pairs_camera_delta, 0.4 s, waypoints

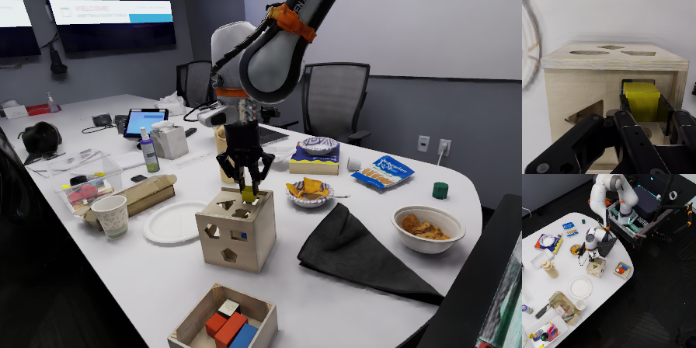R -28 35 694, 9 90 43, 94 7 -34, 29. Camera 483, -8 -90 -42

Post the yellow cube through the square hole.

position x=+1 y=+5 z=+2 rotation rx=+0.1 ry=+0.2 rz=+0.1 grip=-29
